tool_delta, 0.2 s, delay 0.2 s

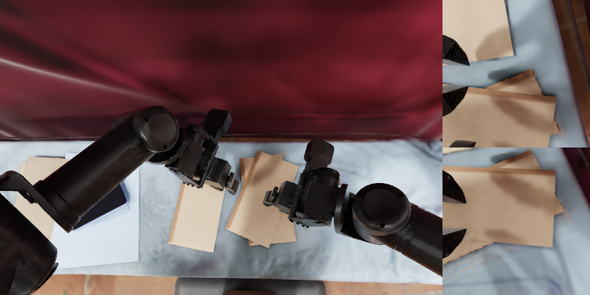R 104 751 111, -23 97 9, 91 25 -35, 31. L -18 752 154, 30 95 -12, 89 -32 -33, 26. Camera 797, -4 94 33, 100 4 0

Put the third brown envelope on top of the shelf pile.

R512537497496502504499 L519525513501498505499
